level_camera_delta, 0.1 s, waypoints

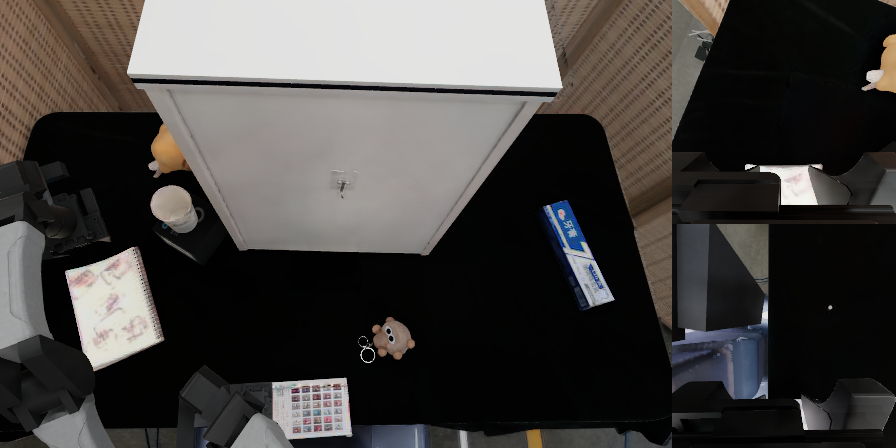R -105 890 -31, -14 99 0, -6 0 100, 53. L -480 849 282, -14 94 31, 92 1 39, 73. Camera 906, 2 93 36, 100 -3 0

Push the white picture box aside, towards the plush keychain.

R518497501501501500501 L499529499497499498501
